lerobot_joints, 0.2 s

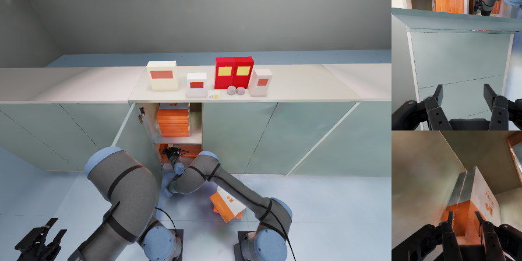R joints -34 -169 -72 41 65 45, 687 353 -190, 82 47 -31, 23 -78 -58, 35. L joints 55 -81 -104 -151 55 255, 27 560 271, 94 5 -34, -34 -2 -94, 65. Camera -55 53 876, 67 4 -75, 3 -100 -3
{"right_j1.pos": -34.1, "right_j2.pos": -169.1, "right_j3.pos": -72.2, "right_j4.pos": 41.4, "right_j5.pos": 65.3, "right_j6.pos": 45.1, "right_grip.pos": 40, "left_j1.pos": 55.3, "left_j2.pos": -80.5, "left_j3.pos": -103.9, "left_j4.pos": -151.4, "left_j5.pos": 54.9, "left_j6.pos": 254.6, "left_grip.pos": 74}

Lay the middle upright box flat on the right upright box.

{"right_j1.pos": -34.4, "right_j2.pos": -171.0, "right_j3.pos": -70.3, "right_j4.pos": 41.3, "right_j5.pos": 65.6, "right_j6.pos": 45.0, "right_grip.pos": 41, "left_j1.pos": 55.3, "left_j2.pos": -80.5, "left_j3.pos": -103.9, "left_j4.pos": -151.4, "left_j5.pos": 54.9, "left_j6.pos": 254.6, "left_grip.pos": 74}
